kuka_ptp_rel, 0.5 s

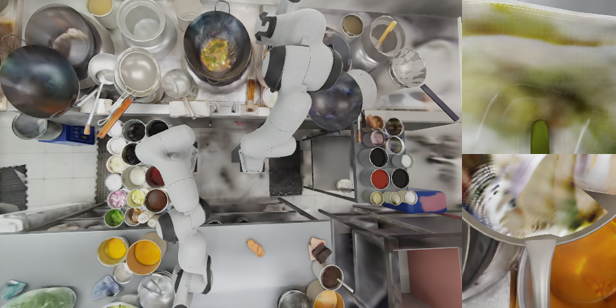R joints 0 21 -7 -114 4 138 36, 612 -303 239, 5 0 -100, -2 -100 0, 11. L joints 25 -73 146 -62 40 124 55, -754 171 44, 0 1 -100, 37 93 1, 26. Camera -89 -3 1053, 7 -8 -99, 0 -100 8

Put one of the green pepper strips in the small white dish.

R: GRIP(0.0)
L: PTP_REL {A1 3.37, A2 6.27, A3 -3.54, A4 -5.77, A5 0.93, A6 -2.63, A7 -1.44}
L: GRIP(28.3)
